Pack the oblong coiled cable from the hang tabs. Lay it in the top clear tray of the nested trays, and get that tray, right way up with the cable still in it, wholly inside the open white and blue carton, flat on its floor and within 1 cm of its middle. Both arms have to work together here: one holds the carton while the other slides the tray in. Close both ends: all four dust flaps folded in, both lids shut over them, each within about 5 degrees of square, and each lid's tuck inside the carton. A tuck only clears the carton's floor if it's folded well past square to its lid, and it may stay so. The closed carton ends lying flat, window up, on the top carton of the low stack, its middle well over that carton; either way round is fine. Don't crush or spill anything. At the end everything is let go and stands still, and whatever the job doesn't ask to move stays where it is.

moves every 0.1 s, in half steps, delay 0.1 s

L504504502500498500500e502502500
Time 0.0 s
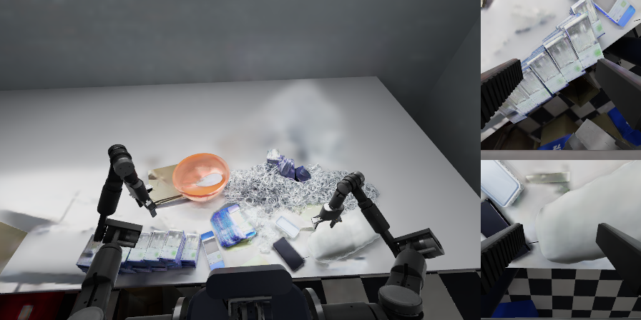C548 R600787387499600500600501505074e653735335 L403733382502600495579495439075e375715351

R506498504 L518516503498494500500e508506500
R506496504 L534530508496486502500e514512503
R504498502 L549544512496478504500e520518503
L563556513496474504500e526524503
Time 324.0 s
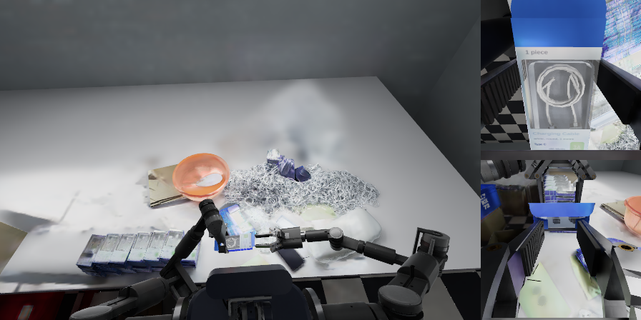C548 R516770364404527505505500600037e667729322 L484782365518598499503500600069e430757328

R508496502
R508498500
R506500500
R502488500
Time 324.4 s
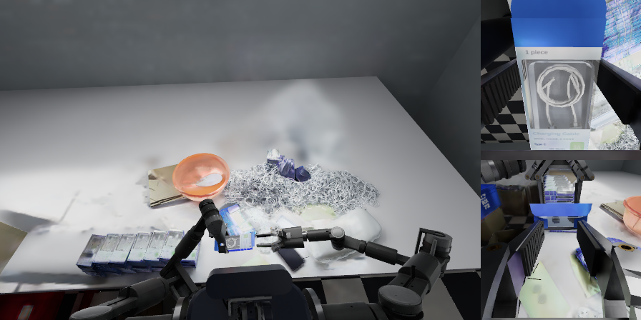C548 R517769365404527505505500600037e668728322 L484782365518598499503500600069e430757328

R500476500
R500482500
R500492502
hold
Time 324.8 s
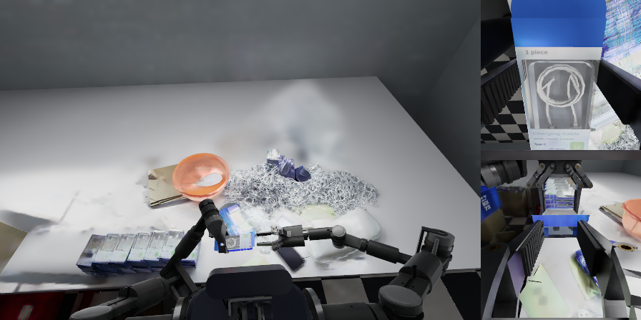C548 R517766365404527505505500600037e669727322 L484782365518598499503500600069e430757328

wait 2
R498488500500500502500
R494476500500500504500
R494480500
R492482502
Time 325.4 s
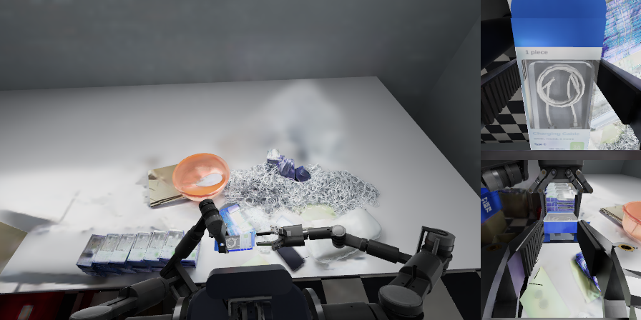C548 R516763364403526504505500600037e669726323 L484782365518598499503500600069e430757328

R488476501
R488476499
R480486501
R474496503
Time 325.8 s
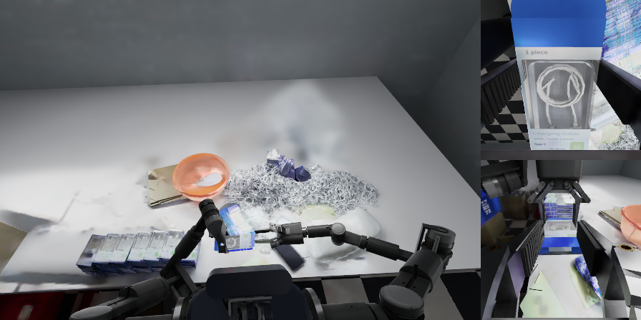C548 R514759365403526505505500600037e668725325 L484782365518598499503500600069e430757328

R480498501
R482502499
R478508499
R490512500
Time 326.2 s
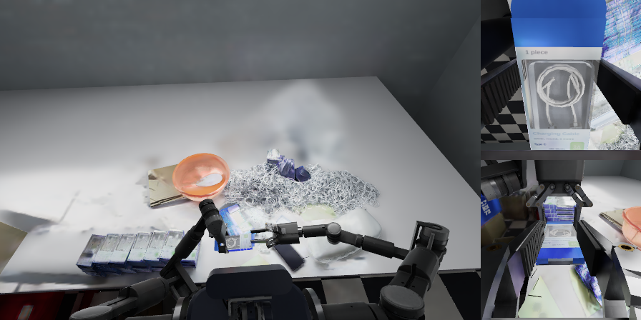C548 R509760365403525505505500600037e666726327 L484782365518598499503500600069e430757328

R504514498
R516516499
R520516499
R520518501
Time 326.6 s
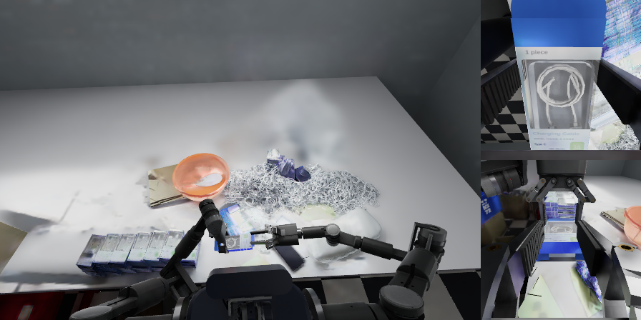C548 R511762364403525504504499600037e665728326 L484782365518598499503500600069e430757328

R518520499
R510520500
R502520500
R494518500
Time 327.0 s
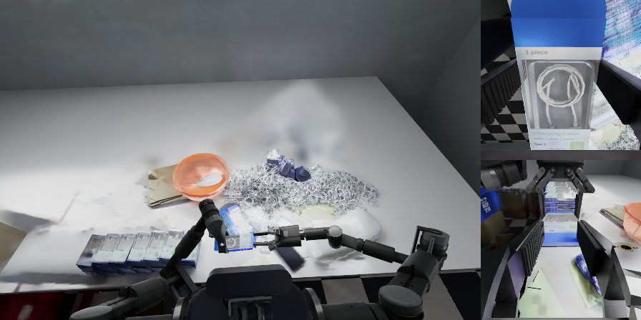C548 R513766365403526505505499600037e666729324 L484782365518598499503500600069e430757328

R488516499
R488508499
R488504499
R492502500
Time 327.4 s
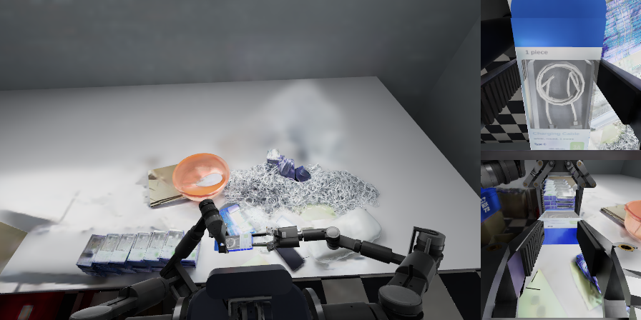C548 R511768365403525505505500600037e665731324 L484782365518598499503500600069e430757328

R494502500
hold
hold
R506498498
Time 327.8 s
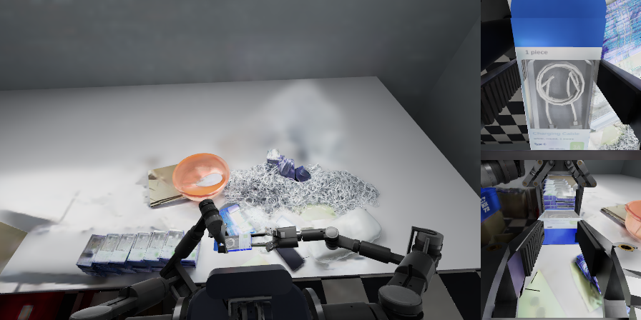C548 R511768365403525504505500600037e664731324 L483782365517599499503500600069e430757328

R510496498
R512496499
R512496501
R510496500
R508498500
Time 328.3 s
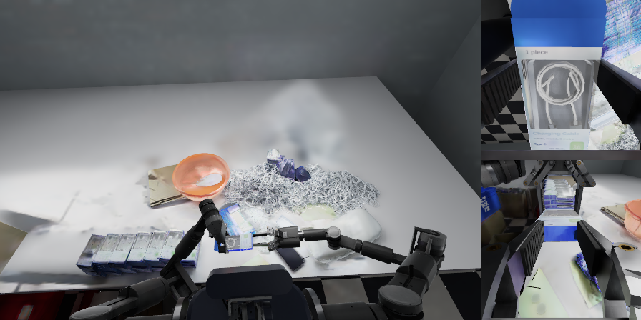C548 R513768365403526505505500600037e666730323 L484782365518598499503500600069e430757328

R514492499
R522486499
R524486501
R514492501
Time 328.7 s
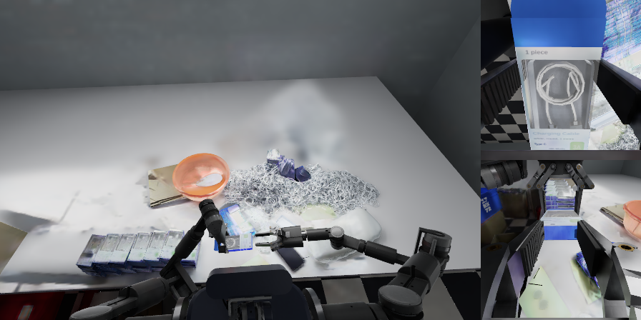C548 R517766364403526504505500600037e668729322 L484782365518598499503500600069e430757328

R504498502
hold
hold
R492508500500496502500
R482516501498494502500
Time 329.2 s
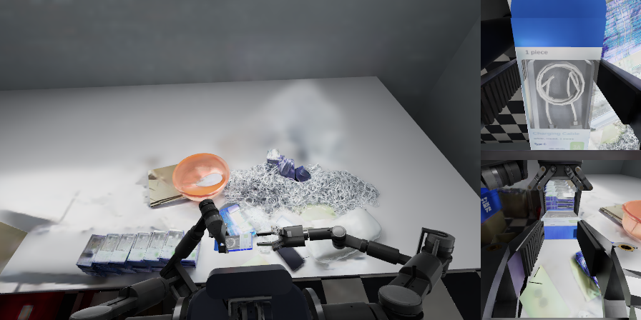C548 R517766364403525503503499600037e668728322 L484782365518598499503500600069e430757328

R478518503498494500500
R486510501
R486508501
R482510501498496500500
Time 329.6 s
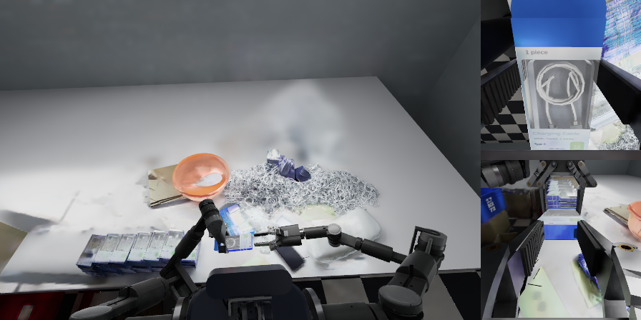C548 R513768365403525501501500600037e665731325 L484782365518598499503500600069e430757328

R486504499
R492500502
R492502502
R494502502
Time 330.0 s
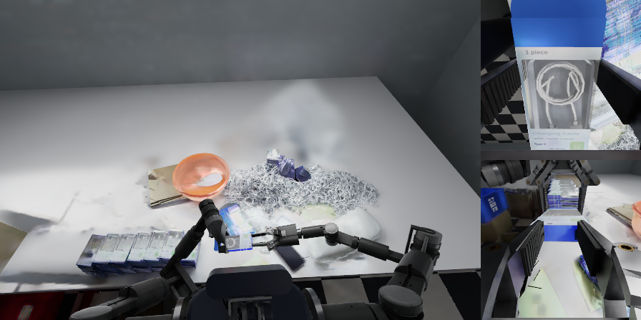C548 R511769365403525499499501600037e663732326 L483782365517598499502500600069e430757328

hold
R506496498500502500500
R512494497
R514496497
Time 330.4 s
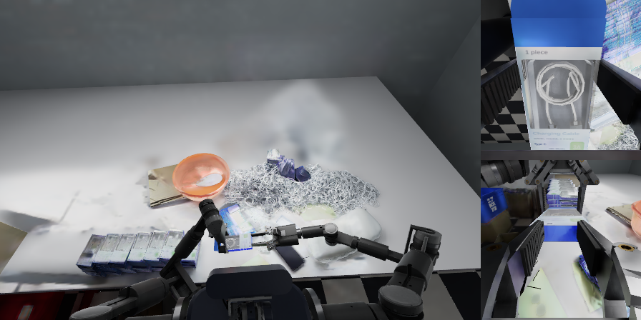C548 R512769365403525499500501600037e663731326 L484782365518598499502500600069e430757328

R514496499502502500500
R510498498
R510502498
R510502500500502500500
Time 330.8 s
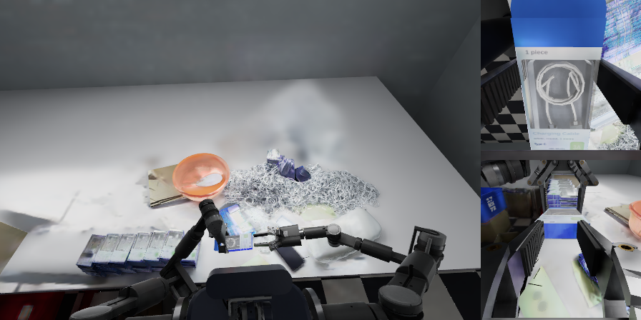C548 R514768365403525501501500600037e665731324 L484782365518598499502500600069e430757328

R510502500
R510502498
R508502500500502500500
R508502500
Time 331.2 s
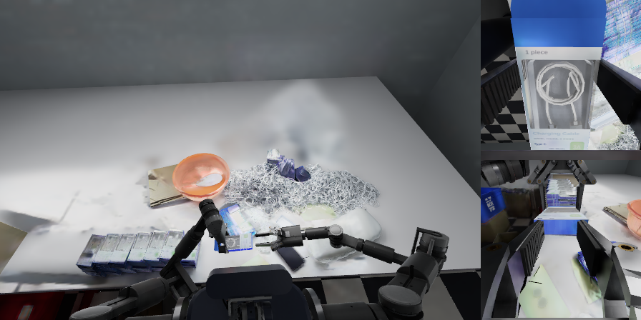C548 R516769365403525502502501600037e667730322 L484782365518598499502500600069e430757328

R508502498
R506502498
R506500500500502500500
R506500500
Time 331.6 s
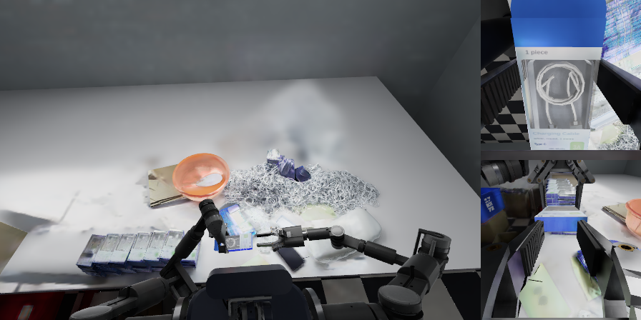C548 R517769365403525502503501600037e668730321 L484782365518598499502500600069e430757328

R504502498
R504502500
R506502500
R506500500502502500500
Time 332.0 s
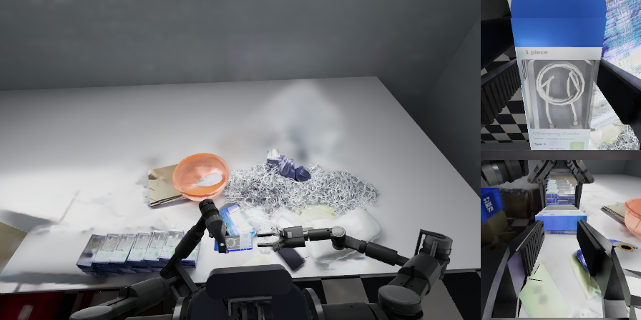C548 R518769364403525503503501600037e668730320 L484782365518598499502500600069e430757328

R506500500
R504502498
R504502498
R506502500
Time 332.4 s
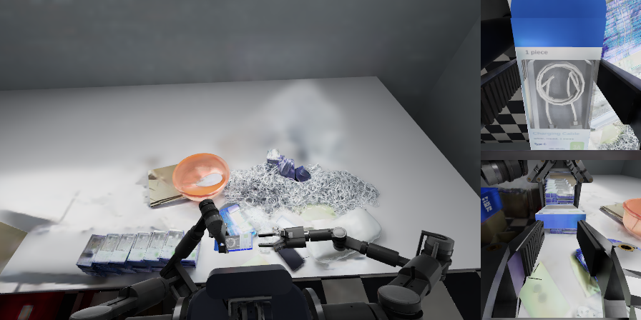C548 R519769365403525504504500600037e669730319 L484782365518598499502500600069e430757328

R504502500
hold
hold
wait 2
L500500500508544500500
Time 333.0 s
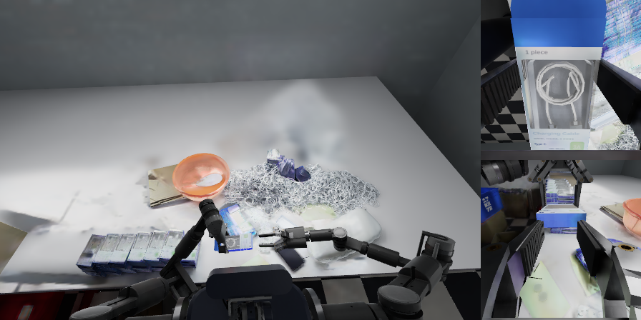C548 R520769364403525504504500600037e669730319 L484782365518598499502500600069e428756329

L500500500516590501500
L494500504520598501500e413464558
L490500508520596501500e413456558
L484502507520596503500
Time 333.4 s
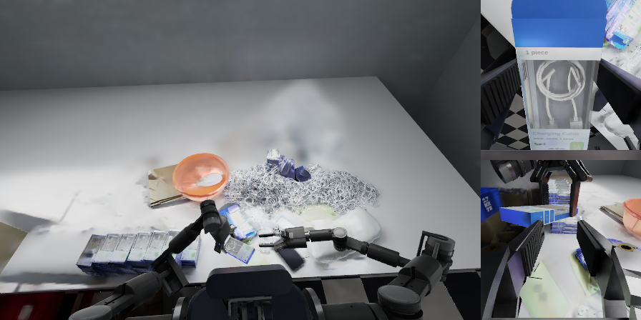C548 R520769364403525504504500600037e669730319 L486781364519598499569488571069e418751337

L490500508518594501500
L492500506518596501500
L492500506520596501500
L492500506520596501500
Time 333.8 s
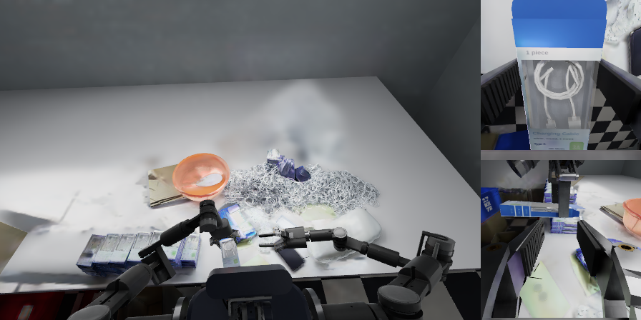C548 R520769364403525504504500600037e669730319 L485781364519598499598481501069e408744343

L492500506518598501500e483482511
L494500506518596501500e494492506
L500500500518596499500
L498500500518596501500
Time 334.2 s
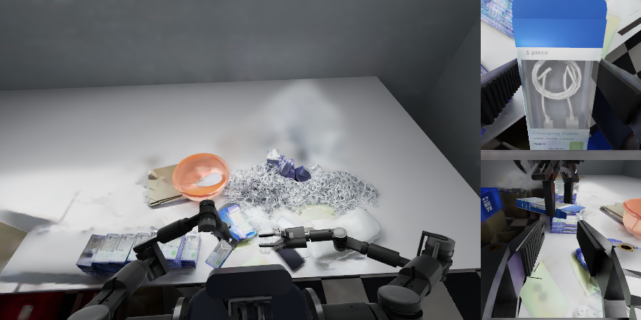C548 R520769364403525504504500600037e669730319 L485781365518598499570486430069e404740346

L494500504518596501500e496494504
L496500506518596501500e504506496
L502502498516594499500
L500500500508550498500
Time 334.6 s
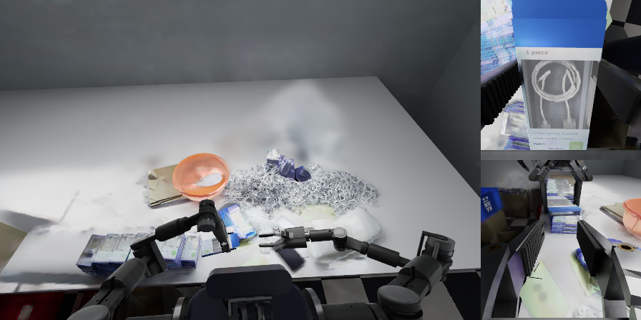C548 R520769364403525504504500600037e669730319 L485781365518598499500499400069e402738347

L494500504502508502500e502504498
Le508508494
hold
hold
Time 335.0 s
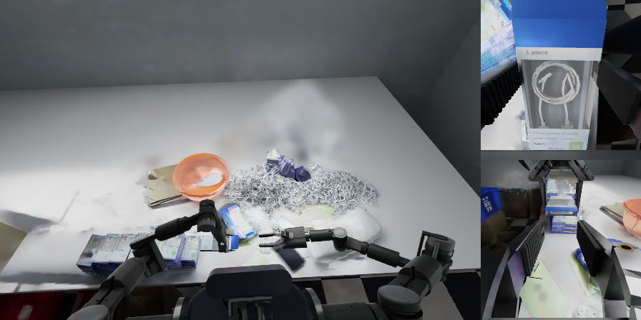C548 R520769364403525504504500600037e668732319 L484781366517599500497501400069e402737348

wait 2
R472514499500500504500e480528505
R408542494501498514500e428594509
R359560483501500524500e382642496
R375546480497502522500e393620485
